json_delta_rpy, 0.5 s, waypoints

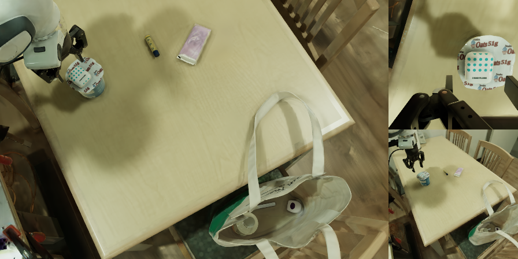R 419 164 158, -2 1 -100, 92 39 -2, 65. Camera 486 -347 1032, 14 25 -96, 88 -47 0

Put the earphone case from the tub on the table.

{"arm": {"position": {"x": 10.8, "y": 4.6, "z": -5.7}, "rotation": {"roll": -0.8, "pitch": -1.2, "yaw": 0.5}}}
